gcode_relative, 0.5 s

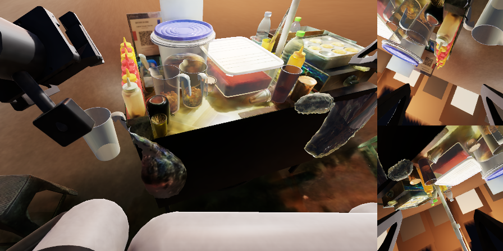R 320 -249 339, 78 2 -63, 29 88 38, 89. L 320 249 341, 77 1 -63, -33 86 -39, 89. Base. Camera 65 60 477, 70 1 -71, 1 -100 0

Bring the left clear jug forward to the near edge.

M100 (base) 9.7 23.2 -2.5
